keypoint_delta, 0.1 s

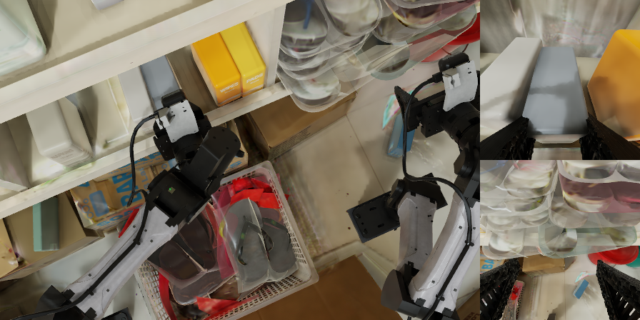R 319 908 286, -33 55 77, 92 1 39, 94. L -124 980 263, -34 42 84, 92 -4 39, 44. Camera 1558, 0 99 16, 100 0 0

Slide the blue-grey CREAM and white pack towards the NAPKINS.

R500500500 L483499495449505478530499511
